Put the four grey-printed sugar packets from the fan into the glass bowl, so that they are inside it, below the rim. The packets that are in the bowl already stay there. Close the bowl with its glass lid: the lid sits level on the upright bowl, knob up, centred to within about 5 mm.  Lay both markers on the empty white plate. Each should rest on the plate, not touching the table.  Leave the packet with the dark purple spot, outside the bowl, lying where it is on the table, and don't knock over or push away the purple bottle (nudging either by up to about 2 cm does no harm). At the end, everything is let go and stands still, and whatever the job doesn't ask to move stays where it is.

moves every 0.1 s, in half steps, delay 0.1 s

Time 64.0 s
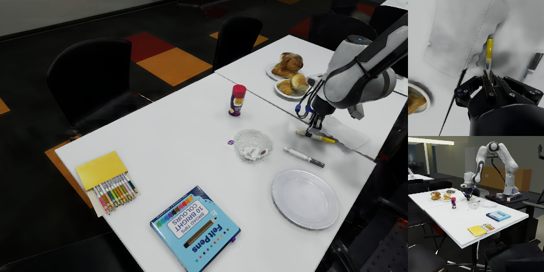C545 R608648401500600500462500407014e630492334

R500504496
R500502496
R501502494
R499466494
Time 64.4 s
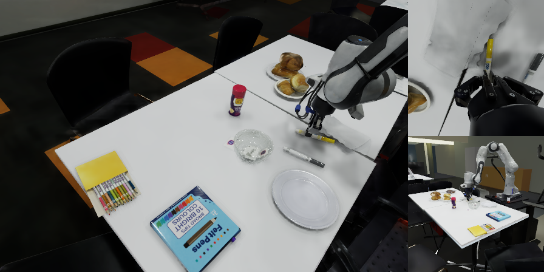C545 R608648401500600500463500407014e630492333

R499430492
R488416466500502500490
R475410438498504500490
R470416416496506500490
R462436397494510499490
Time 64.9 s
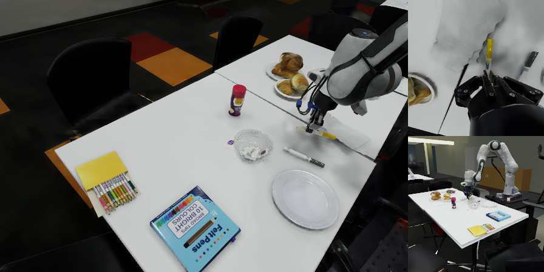C545 R605641399499600503464502407014e629487329

R461452390494512499490
R460464386494512499490
R472470416496512500490
R472472420498512502490
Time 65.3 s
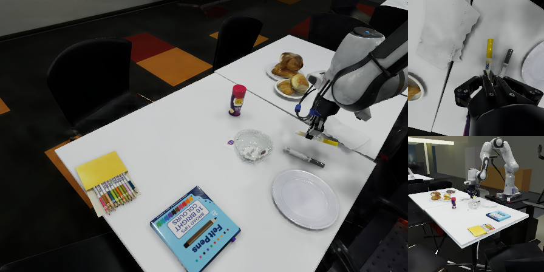C545 R599638385500600500463500407014e627482322

R470474420500512502490
R465474409500512502490
R471474426500512500490
R469472424500512500490
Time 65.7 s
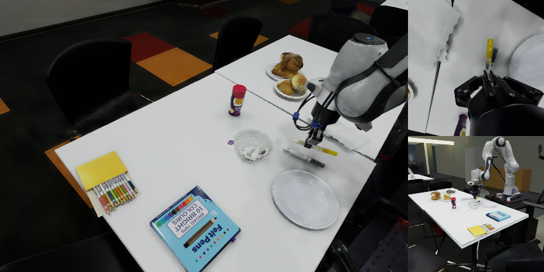C545 R594638374500600500460500408014e625480318

R467472421500512500490
R467474411502512500490
R476474431502510500490
R477474427502510500490
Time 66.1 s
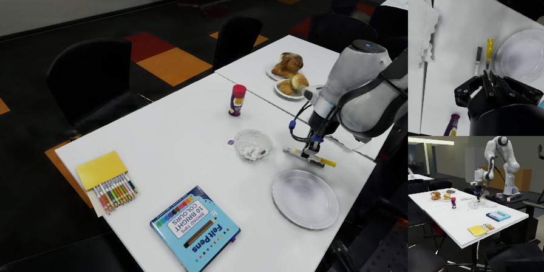C545 R588638364500600500458499409014e622478314

R475474426502512500490
R470474416502512500490
R480476435502510498490
R478476431502510498490
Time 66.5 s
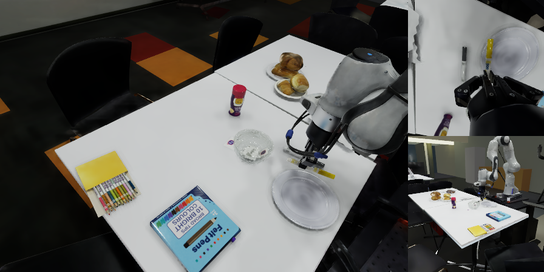C545 R583638353499600499456499410014e620476309

R480476435502510498490
R480476433502510500490
R482476437502510500490
R491476459502510500490
